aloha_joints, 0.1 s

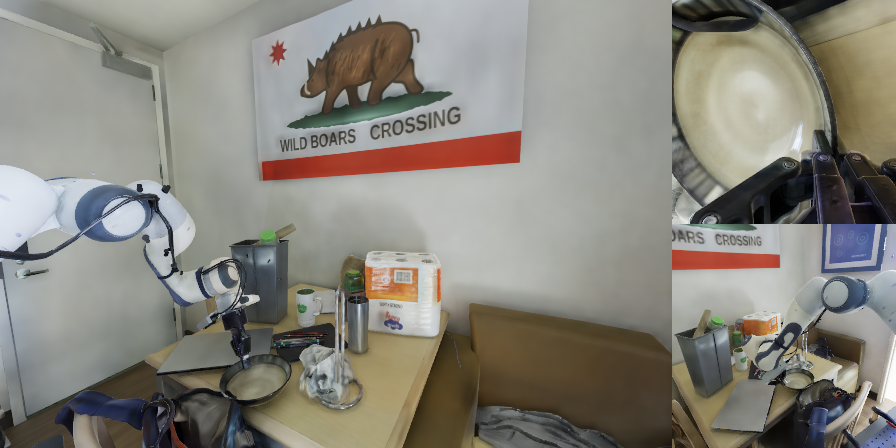R joints 12 48 11 -93 -40 117 52, 598 136 46, -6 -49 -87, 11 86 -49, 5. Camera 212 -604 569, 74 66 -11, 67 -74 -2
[0.215, 0.833, 0.193, -1.618, -0.690, 2.043, 0.908, 0.06]

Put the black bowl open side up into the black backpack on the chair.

[0.212, 0.804, 0.200, -1.632, -0.682, 2.021, 0.900, 0.00]
